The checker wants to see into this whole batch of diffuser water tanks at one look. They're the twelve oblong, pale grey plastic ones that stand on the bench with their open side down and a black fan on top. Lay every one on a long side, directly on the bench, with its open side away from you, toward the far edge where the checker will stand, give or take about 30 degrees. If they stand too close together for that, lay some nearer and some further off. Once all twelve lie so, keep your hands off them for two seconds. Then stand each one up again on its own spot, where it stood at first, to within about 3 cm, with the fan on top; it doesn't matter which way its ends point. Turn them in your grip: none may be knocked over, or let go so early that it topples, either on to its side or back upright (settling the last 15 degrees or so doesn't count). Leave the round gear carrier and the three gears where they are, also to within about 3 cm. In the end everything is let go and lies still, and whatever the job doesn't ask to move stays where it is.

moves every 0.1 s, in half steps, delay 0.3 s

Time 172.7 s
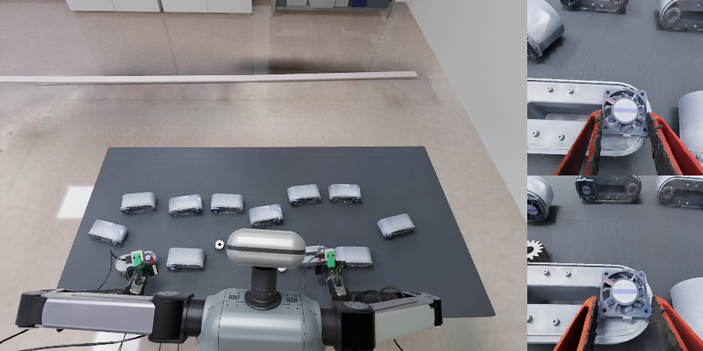C556 R565804363494550587600496509038 L382804357488562578598497518038

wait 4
R500488500 L499496499500504503490
R500476500 L499492499498506507490
R499468501500496500490 L496490498497508511490
R500464503 L494490500497508508490
R503462506503496497490 L492492497497506508490
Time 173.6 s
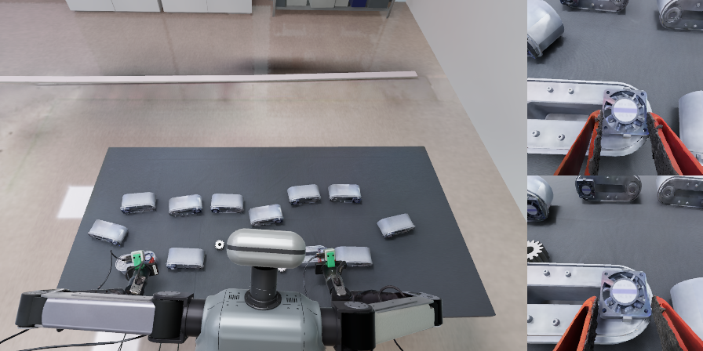C556 R564804362494550586600496509038 L382804357488562578599498517038

R500462506 L490492498498506510490
R501458507503496497490 L493492501500506508490
R501458507503494494490 L493492501500506508490
R502458509503494494490 L493492501500506508490
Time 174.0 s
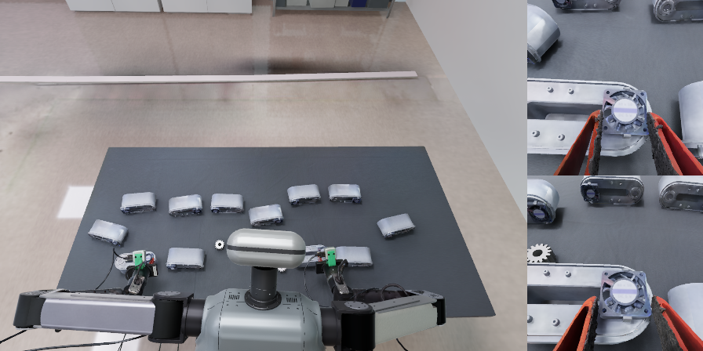C556 R564800362492552585599496511038 L382803356489563577599503511038

R501458507503496497490 L494492500498506510490
R501456507504496496490 L493490501498506510490
R500458508503494492490 L493490501500508508490
R498458510502492490490 L492492500499508511490
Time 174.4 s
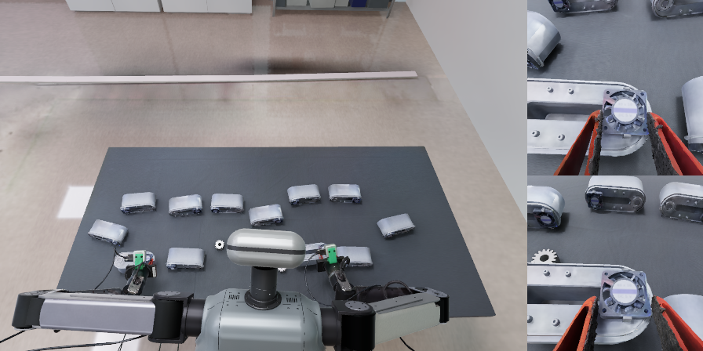C556 R564794362491552585599493515038 L381803355489564576599509507038

R497456511503490489490 L490492501498510513490
R498454513503490489490 L492494500498508513490
R499456511503490489490 L490492501499508511490
R499464511505494493490 L492492500500506508490
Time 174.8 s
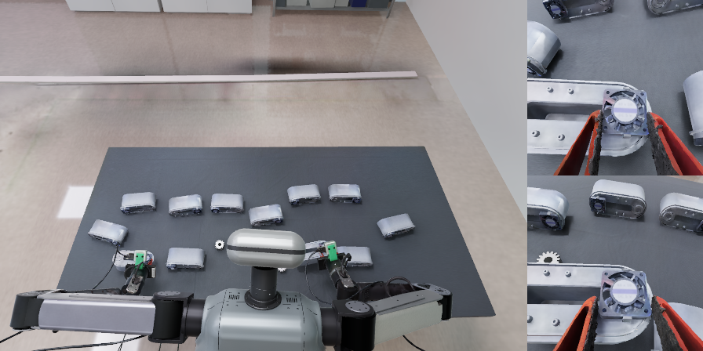C556 R564788363490554584597488520038 L381802355490564576599515501038

R499464511505492487490 L490492501499508511490
R498464510502486482490 L489492499498512515490
R494458514502484482490 L489492499496516517490
R497464514505490487490 L490492501498510513490
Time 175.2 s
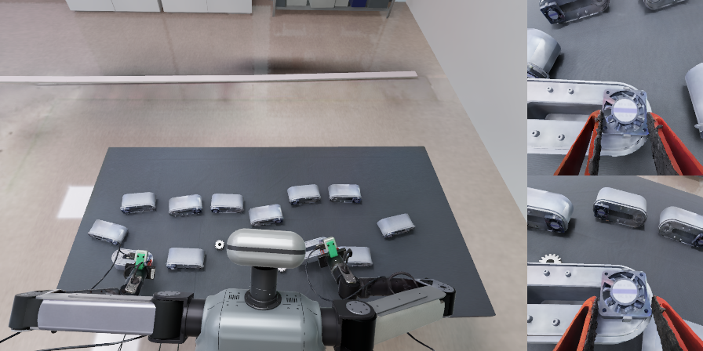C556 R564783364489555583595480525038 L380802355490565575598521495038

R495464515506486483490 L487490501498512515490
R494464514502480476490 L486492499496518522490
R495468513504486483490 L486492499498514518490
R494466517505484482490 L483494499498514518490
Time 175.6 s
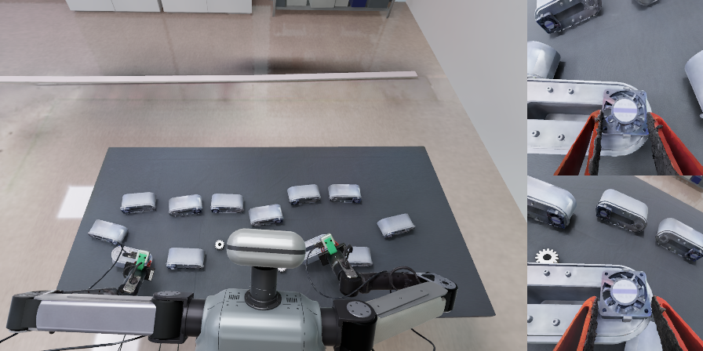C556 R563778365489557581589469534038 L379801355491566575594530485038

R492470515503476473490 L483494499496520525490
R491468519503474470490 L480492499496522528490
R491468522504474469490 L483492499495522527490
R488474522504474469490 L482494498495524527490
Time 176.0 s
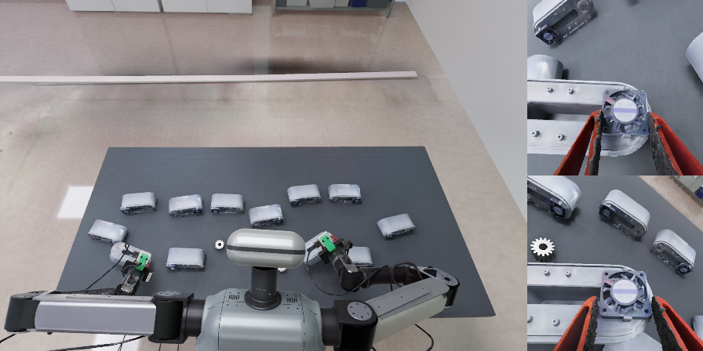C556 R563775367489560579578456545038 L378801354492567574587541472038

R489476521504474472490 L480494499495524527490
R489480521503474470490 L480494499496524528490
R492484521503474470490 L480494499497524527490
R486486521503472470490 L482494498496524525490
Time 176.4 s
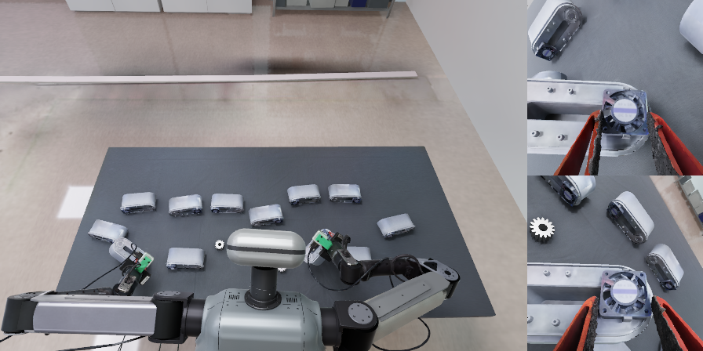C556 R562772369488564576556441558038 L376801353493568573571554456038

R491490519501474472490 L480496496495524527490
R488492519501472472490 L480496496495524527490
R491494519501472472490 L480496499496524528490
R489498518501472472490 L480496499497524527490
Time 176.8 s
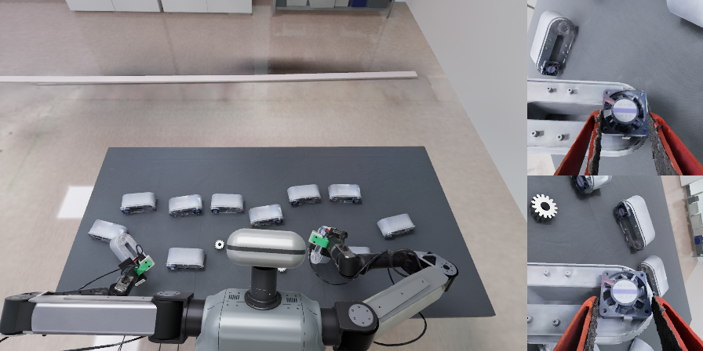C556 R561771371488567573530433567038 L374800353494569572551564443038

R489500518501472472490 L482498498496524525490
R489502518501472472490 L482498498495526527490
R489504518500472473490 L482498498496524525490
R488506516500472473490 L482498498496524525490
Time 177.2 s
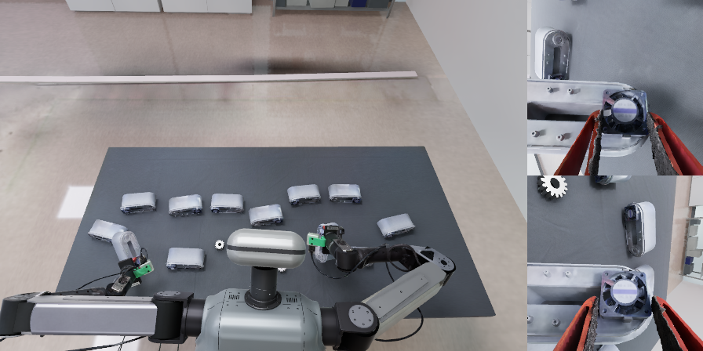C556 R561771374489571570501430571038 L372800352494570571528569433038

R488508516500470473490 L480498496496524525490
R488510516500470473490 L480500496496524525490
R491512517498470474490 L480500496497526527490
R489516515498470474490 L483500496496526525490
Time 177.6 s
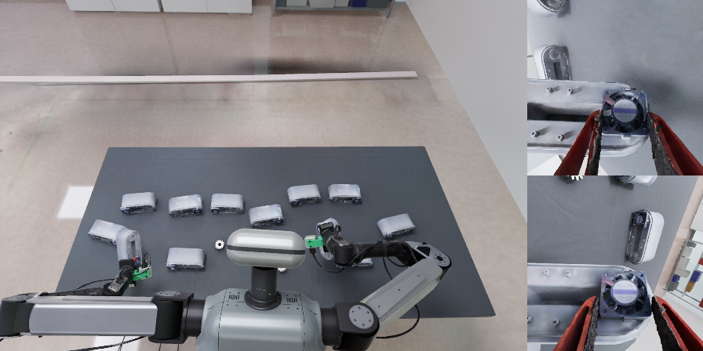C556 R559774377491574566473434570038 L370801352495572569502570428038

R489518515500470476490 L483500496496526525490
R489522515498470474490 L480500496496526525490
R490526512497470473490 L480502496496526525490
R488528511497470476490 L482502495496526525490
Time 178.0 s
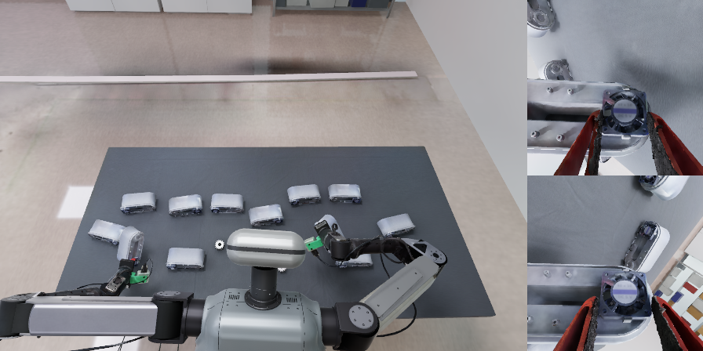C556 R559776379491577563446443562038 L368801352496572569477566429039

R487530509497472479490 L483502496496524522490
R493522507498482486490 L487500498498516515490
R491522505498482486490 L486500499498516515490
R493526507498476483490 L486500497498520518490
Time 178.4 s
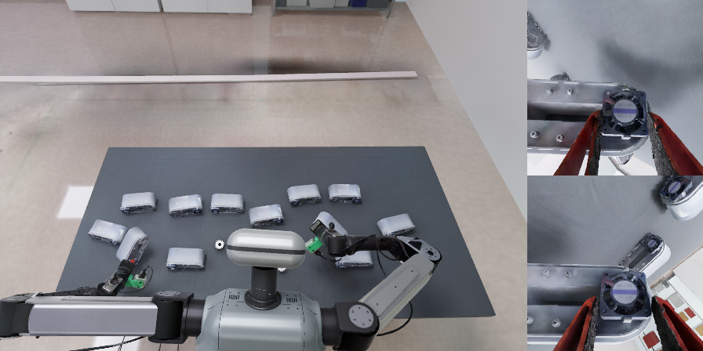C556 R558781382493579560425456549038 L365802351497574568453559434039

R491524505498480486490 L485500498498516515490
R493524507496484487490 L486500497498516515490
R491526508496480484490 L486502497498520518490
R493524507499482487490 L487502498498518515490
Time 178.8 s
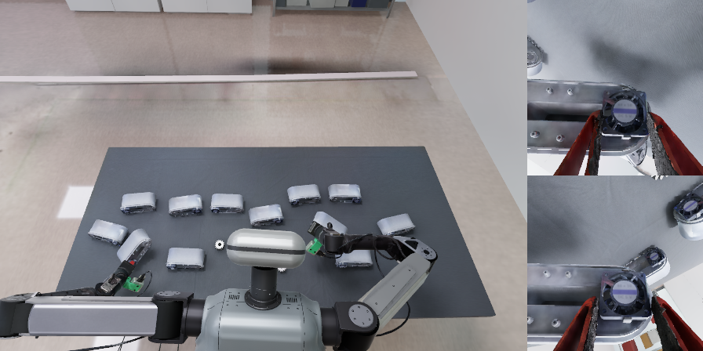C556 R557785384494581558414466539038 L364803351498575567439552440039

R491526505498484489490 L486502497498518515490
R493528504496482487490 L486502497498520518490
R491524505498484489490 L487502498499516517490
R491526502499486490490 L487504498498516515490
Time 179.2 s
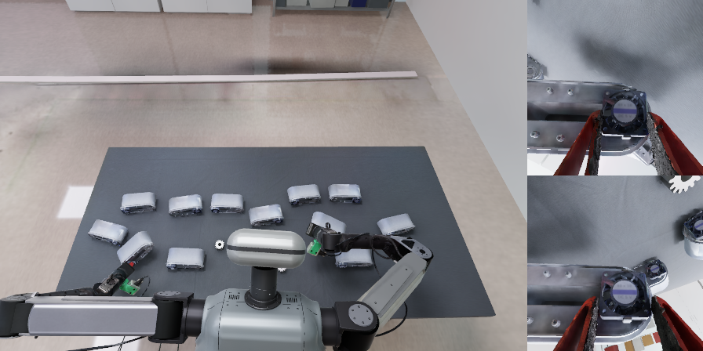C556 R556790385496583556407476529038 L363804350499575566427544448039

R491530505498484489490 L489506497498522518490
R493526504498486491490 L487504498498518515490
R493526504499488493490 L490506498498518515490
R494526503499488490490 L490506498498520515490
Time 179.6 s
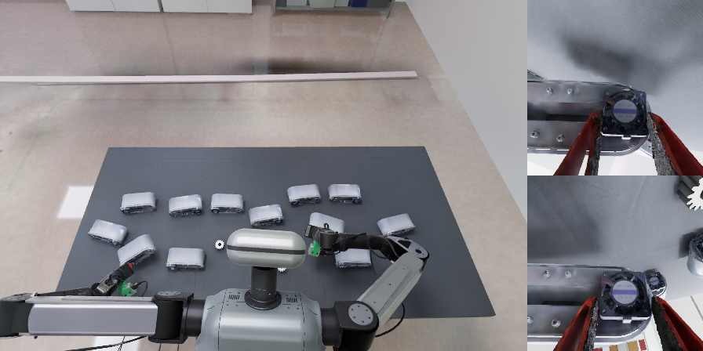C556 R556795386497584554403485519038 L361805350498576565416534458039

R494526503498488491490 L490506498498518513490
R491524502497490494490 L489506497498516513490
R494522503500492494490 L490506498499516514490
R493520501500492494490 L492506497498514513490
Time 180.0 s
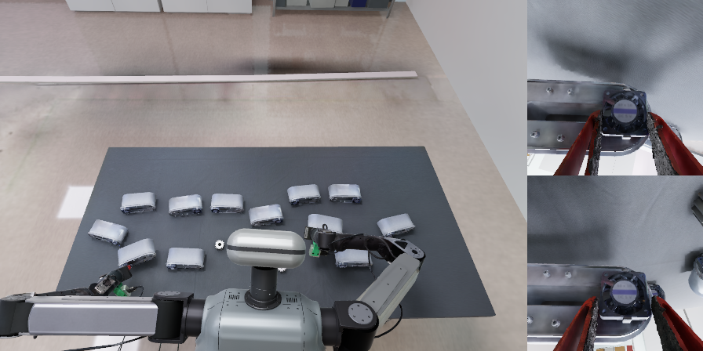C556 R556800387498586552401492511038 L359805349499577564408524469039

R493518501499492496490 L494506497498512510490
R494516503500494497490 L493506498498512510490
R494516503500496497490 L493506498498512510490
R496516501500496497490 L494504500500510508490
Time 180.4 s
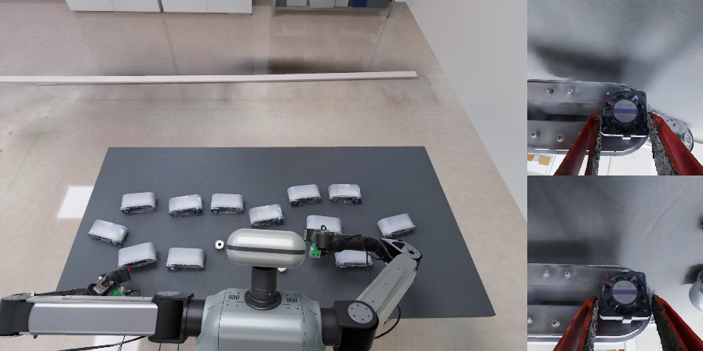C556 R555804387499586551400496506038 L358807349499577564404516479039

R494512500500494497490 L494504500500510508490
R496510501 L494504500498508507490
R496510501 L493504498500508506490
R496508501501496499490 L494502500500506506490
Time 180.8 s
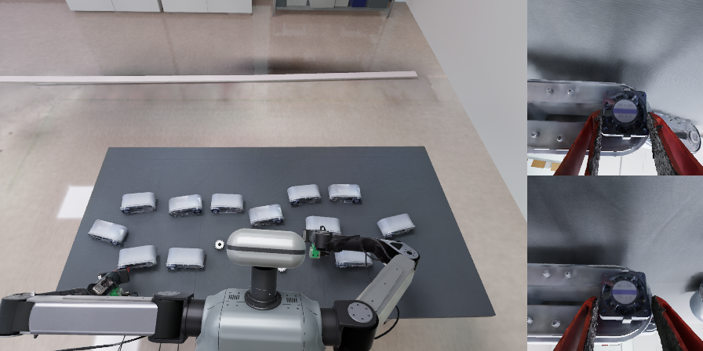C556 R555807388500587550400498503038 L357808349499578563401510486039

R496508501 L496504498498504504490
R496508501 L497504500500504503490
R496506501500498497490 L496504498
R496508501 L496506498498504504490
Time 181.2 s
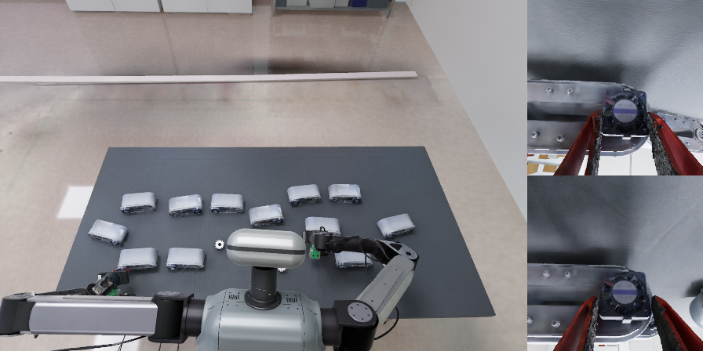C556 R555808388500587550400499501038 L357809348500578562401506492039

R493508501 L496506498498504504490
R496508501 L494504500500504503490
R496508501 L494504500500504503490
R497506503 L496504498500504506490
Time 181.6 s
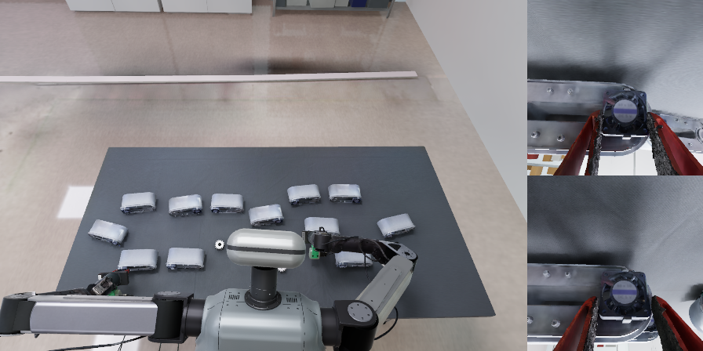C556 R555810388500587550400500501038 L356810348500578562400504495039

R496508501501498499490 L497504500500504506490
R496506501 L499504499500504503490
R494504500 L497502500
R496502501 L494500500
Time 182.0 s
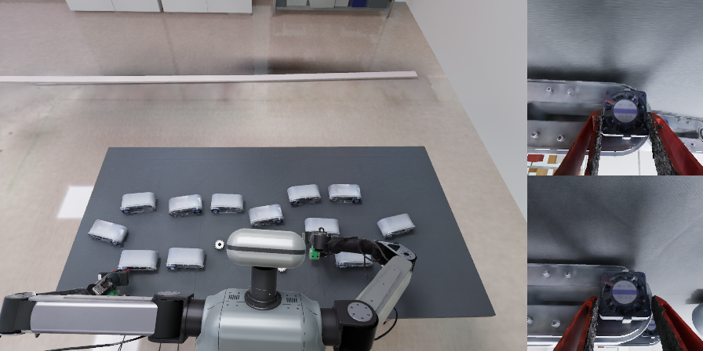C556 R555811388501587549400500501038 L356810348500578562400502498039

R496500501
hold
hold
hold
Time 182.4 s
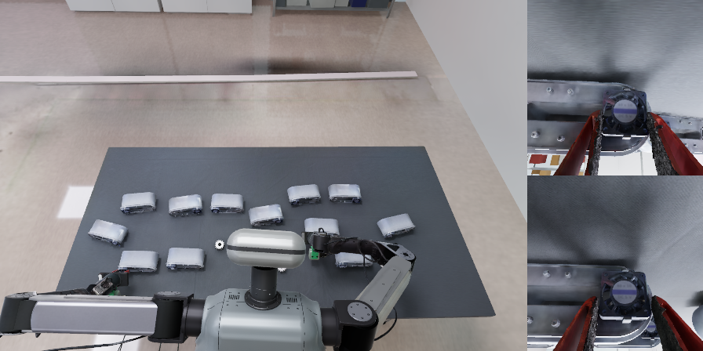C556 R555812388501587550400501501038 L356811348500579562400501499039

hold
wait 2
R500500500500498500533 L500500500500500500532
R500500500500498500533 L500500500500500500532
R501500499500500500528 L500500500500500500528
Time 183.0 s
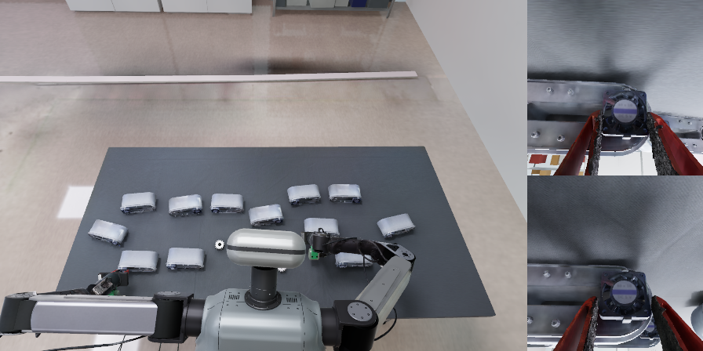C556 R555812388501587550400501500038 L356811348500578562400501499039

R501500499499500499509 L500500500500500500508
hold
hold
hold
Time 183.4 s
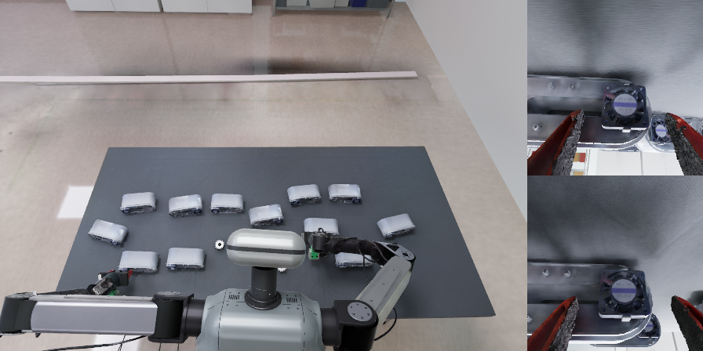C556 R554812388500587550400501499069 L356811348500578562400501499069

R499488487 L501488486
R498474474 L500474473
R498478480 L498478477
R503486494 L495488488
R507478502 L499472496
R507466502 L503452494
